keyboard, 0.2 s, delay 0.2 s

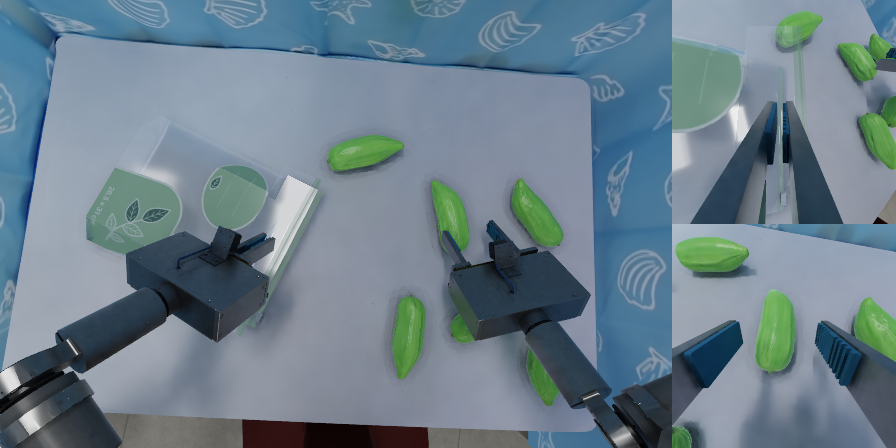R 237 561 49, -15 70 69, 98 -1 21, 67. L -89 533 32, 49 78 40, 85 -32 -42, 5. Camera 637, 4 99 12, 100 -4 0

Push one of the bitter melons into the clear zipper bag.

R> a3 f12 s1 z7 L> x5
